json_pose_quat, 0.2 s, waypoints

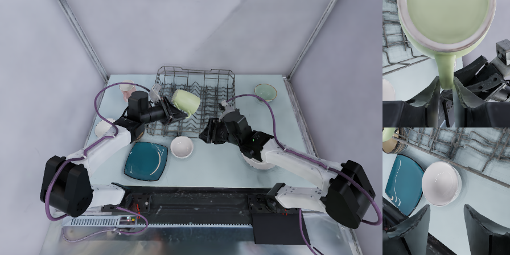R 249 -30 168, 58 61 -54, 31 -78 -54, 42. L 310 63 227, 51 -79 -34, -15 -47 87, 13. Camera -119 12 855, 51 2 -86, 1 -100 -2
{"right": {"position": [0.249, -0.030, 0.168], "rotation": [0.328, -0.877, -0.047, -0.349], "gripper": 0.042}, "left": {"position": [0.310, 0.063, 0.227], "rotation": [0.509, 0.815, 0.076, 0.267], "gripper": 0.013}}

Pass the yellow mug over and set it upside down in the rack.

{"right": {"position": [0.249, -0.021, 0.145], "rotation": [0.266, -0.905, -0.012, -0.331]}, "left": {"position": [0.331, 0.084, 0.183], "rotation": [0.377, 0.884, 0.071, 0.269], "gripper": 0.000}}
